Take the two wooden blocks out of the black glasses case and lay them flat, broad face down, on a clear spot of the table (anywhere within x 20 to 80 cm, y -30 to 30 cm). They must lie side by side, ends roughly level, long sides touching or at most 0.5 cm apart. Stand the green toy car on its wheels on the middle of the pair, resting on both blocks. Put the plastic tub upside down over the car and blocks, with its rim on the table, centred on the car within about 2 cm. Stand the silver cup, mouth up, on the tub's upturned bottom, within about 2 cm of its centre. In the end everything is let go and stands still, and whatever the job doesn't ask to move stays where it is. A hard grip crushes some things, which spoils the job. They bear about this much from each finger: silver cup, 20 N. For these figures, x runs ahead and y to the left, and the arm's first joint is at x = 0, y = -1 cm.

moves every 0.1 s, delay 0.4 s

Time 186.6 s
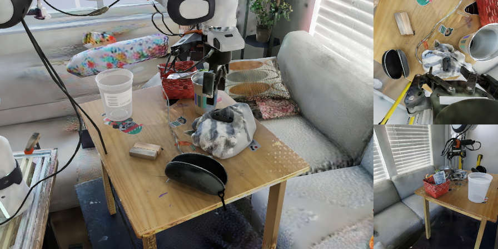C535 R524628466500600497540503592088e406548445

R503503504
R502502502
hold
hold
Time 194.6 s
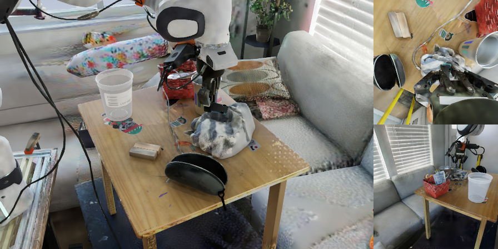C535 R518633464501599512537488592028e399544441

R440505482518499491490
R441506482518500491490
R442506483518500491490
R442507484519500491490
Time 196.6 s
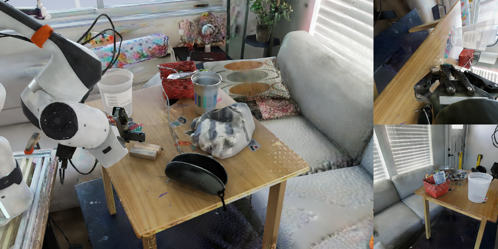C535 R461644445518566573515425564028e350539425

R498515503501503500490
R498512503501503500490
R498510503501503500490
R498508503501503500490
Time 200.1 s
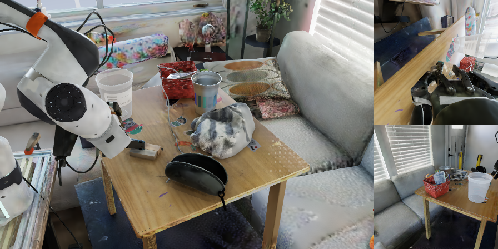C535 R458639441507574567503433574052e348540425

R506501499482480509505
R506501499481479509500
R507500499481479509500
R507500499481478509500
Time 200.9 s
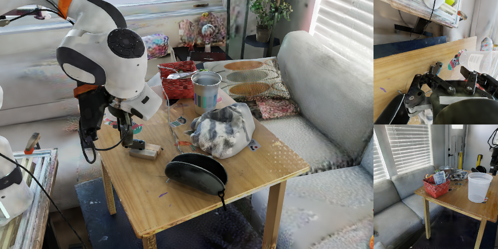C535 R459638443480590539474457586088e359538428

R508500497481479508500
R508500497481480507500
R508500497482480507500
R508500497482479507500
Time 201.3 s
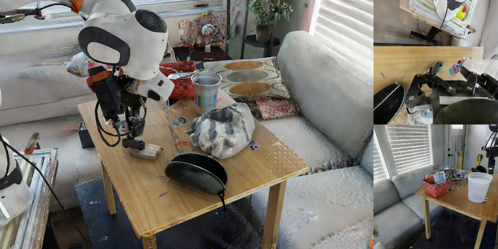C535 R460638445470594518457470585088e365537431

R508499496482479507500
R508499496481478507500
R508499496481478507500
R509499497481478507500
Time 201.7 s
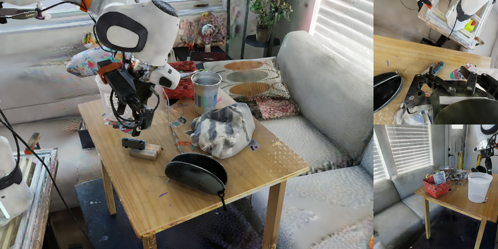C535 R461638446466594497442482579088e371537434

R509499497481478507500
R510499497481477507500
R510498497481477507500
R510498498481478507500
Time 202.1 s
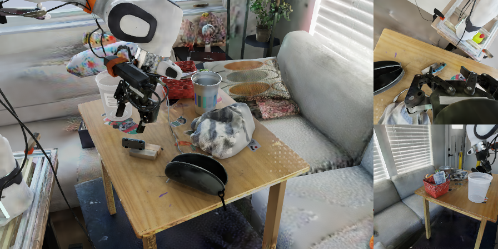C535 R462638446466590474427491568088e375538437

R510497498481478507500
R510497498481478506500
R510497499481478506500
R508497498485484505500
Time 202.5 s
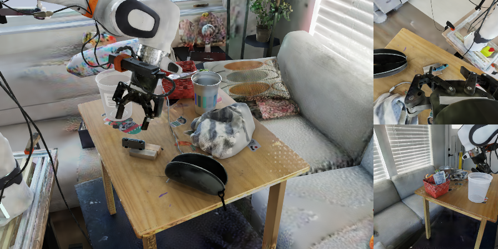C535 R463639447470583453414498551088e379538440

R505498497490491504500
R504498495493496503500
R504497493495498503500
R503496493496498503500
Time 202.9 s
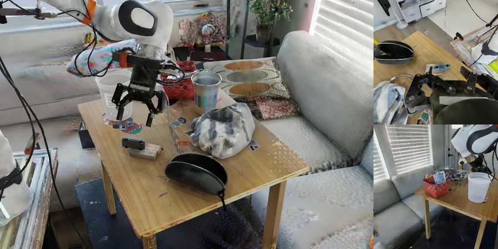C535 R465639448480573435405501531088e382539443

R503496494496499503500
R503497496497499502500
R504498498
R504499500
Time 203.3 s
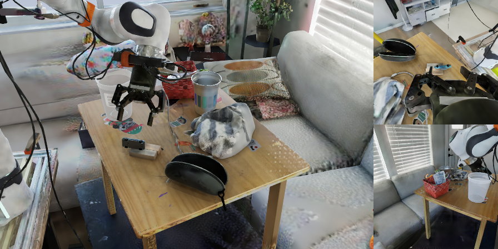C535 R465639448482570431404501527088e383539444

R503500501
hold
hold
hold
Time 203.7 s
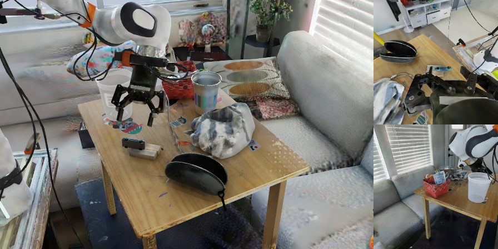C535 R466639446482568429403500525088e384540445

hold
hold
R498511495500498500500
R497523490500495500500
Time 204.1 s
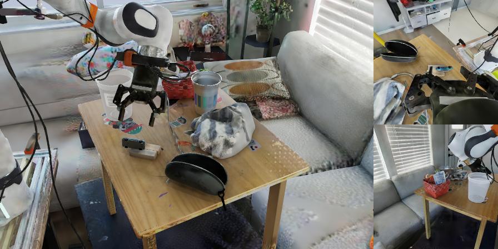C535 R466639447481567429403500525088e385540445

R496531487500494500500
R496536486501493499500
R496532488501495499500
R496527490501497498500
R497519494
R498513496502499498500
R499508498502500497500
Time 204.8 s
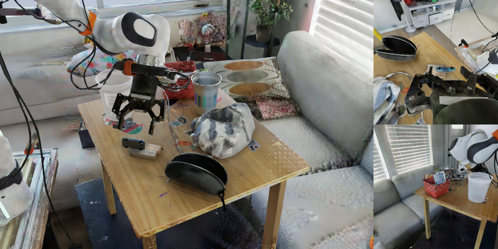C535 R466645444484566427402499521088e385540445

R500506499502500497500
R500506499502500497500
R499506499501500497500
R499505498501500497460
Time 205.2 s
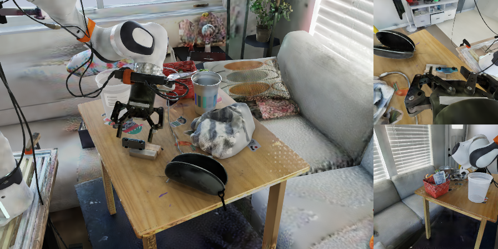C535 R465649442485566427402498519088e386540445

R498503498501501498460
R498500499500501498460
R498498500500501499465
R499497501500500499474
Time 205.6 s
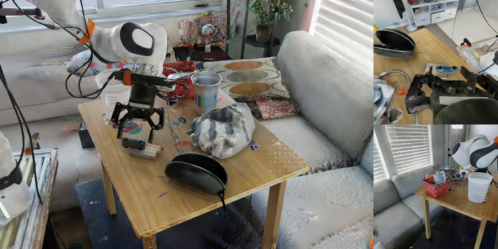C535 R465651442486567427402499518086e386540445

R499498501500500500475
R499499501500500500475
hold
hold
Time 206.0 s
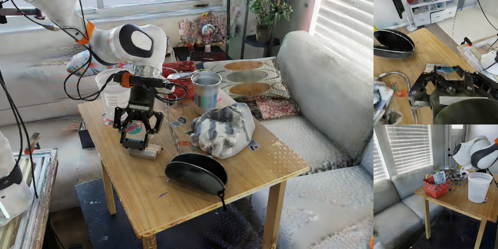C535 R465651441486567428402500519065e386540445

hold
hold
R501494500504500499490
R502487500507500499490
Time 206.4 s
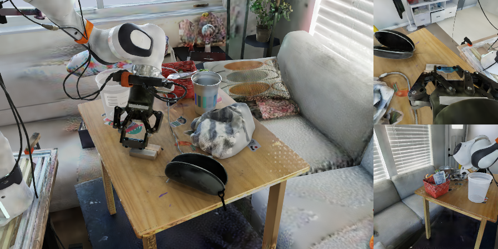C535 R465651441486568428402501519065e385540445

R502487501512500498490
R501489501516500498490
R500494502521500497490
R499497501525500497490
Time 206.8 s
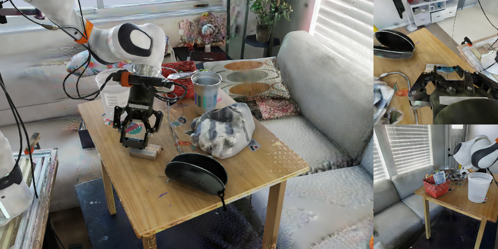C535 R465651441487568428402501519065e384540444

R500498501527500496490
R500498500529500496490
R501498501530499495490
R501498501530499495490
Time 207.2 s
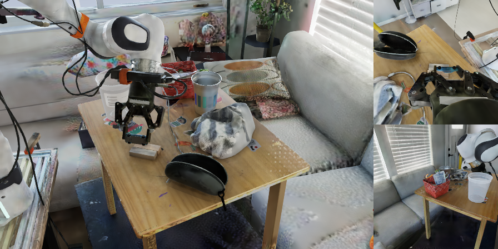C535 R467648442490578438402503520065e378538440

R501498502530499494490
R502499502529499494490
R502499502529499494490
R503499502528499494490
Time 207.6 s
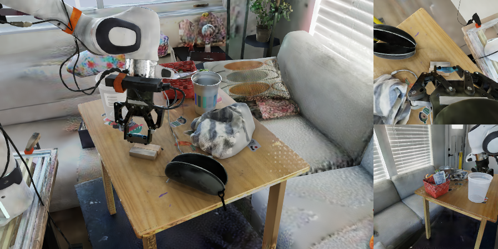C535 R469648442494592461403503522065e369537434

R504499502528499493490
R504498503527499493490
R505498504527499493490
R505498506527499492490
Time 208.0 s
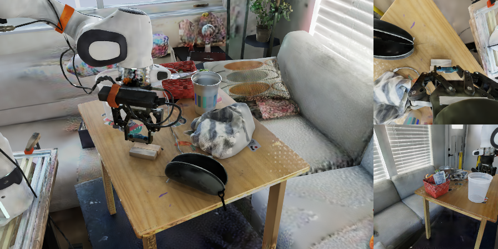C535 R469648442499599489403502524065e361538428

R506498506528499492490
R507498505528499491490
R508497505528499491490
R509497504528499491490
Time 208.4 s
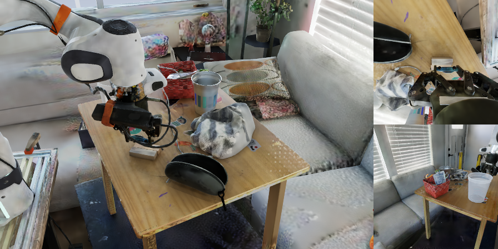C535 R470648442505599516404501526065e357539423

R509496504526499491490
R509496503525499491490
R509497502523499491490
R509498502522499492490
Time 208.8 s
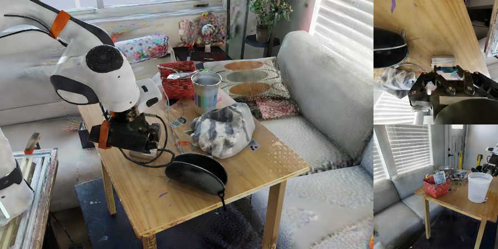C535 R471649443511590542404499527065e356540417

R508500501516499493490
R508502500509499495490
R508504499503498496490
R507505499501498497490
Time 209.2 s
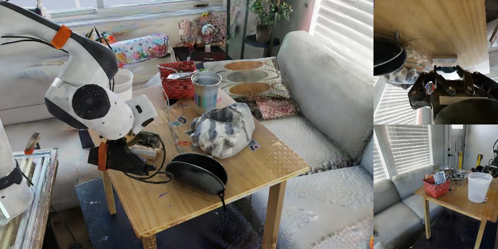C535 R472650443518576563404499528065e358542411

R507504498
R508502497
R508500496
R508498496
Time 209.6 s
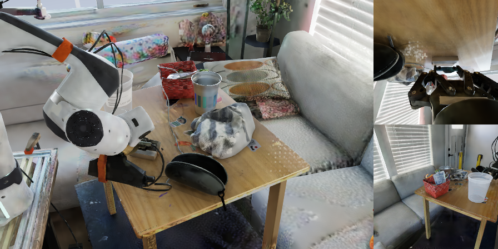C535 R472651444520568571404499529065e360543408

R508498495
R508498495
R508498495
R506498495
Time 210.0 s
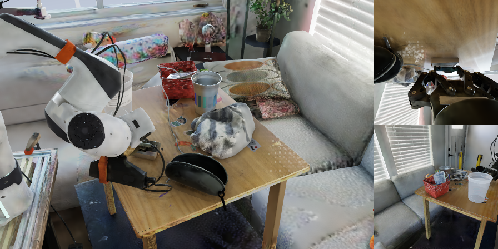C535 R472653445520568571404498528065e361542408

R504498497
R501499499
hold
hold
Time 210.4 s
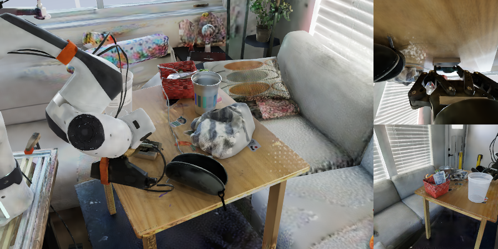C535 R473652444521567571404501528065e362542409

hold
hold
R500499500
R500500500
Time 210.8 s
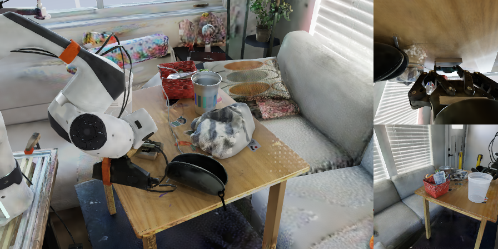C535 R474652443521568571404501527065e363542410

R500500500500500500515
R500500500500500500515
R500500500500500500515
R500500500500500500508
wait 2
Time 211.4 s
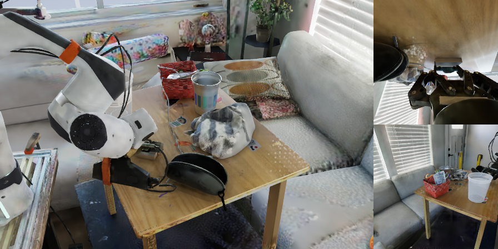C535 R474652443521568571404501527068e363542410

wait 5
R499491495
R497482491
R495471490499499500460
R493463492497497500460
R490451508493492501460
R489442522489488501469
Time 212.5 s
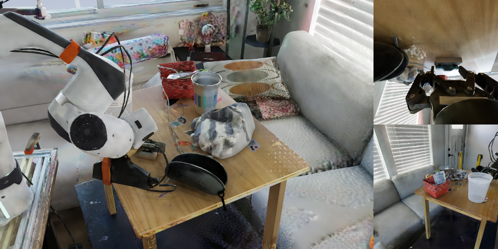C535 R474652443521567571404501527080e363542410

R488438533485485501478
R487438536483484501487
R486446539483485501500
R486454539483486501500
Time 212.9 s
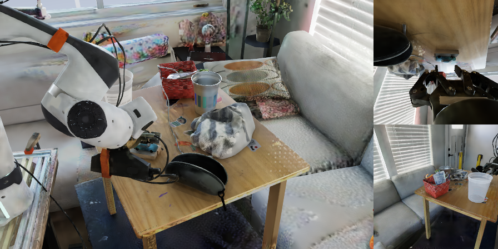C535 R473642442517569571402502521053e357542409

R487468539485488501500
R488479540486490501500
R490487536487492501500
R490494537488493501500
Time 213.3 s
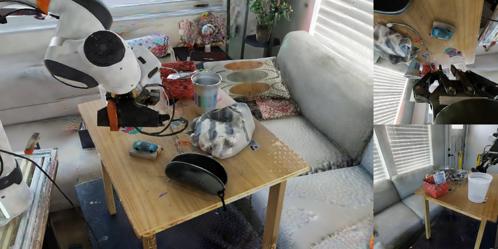C535 R470623455505577563400504503035e351543410

R491498538489493501500
R492501538489494501500
R496503528490496501500
R498503524491497500500
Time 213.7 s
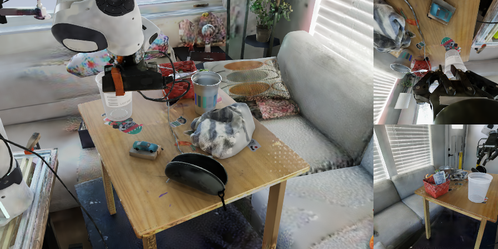C535 R466616468498583555401504489035e351542412

R500503519492498500500
R500502518492498500500
R500501516492499499500
R501501514493500499500
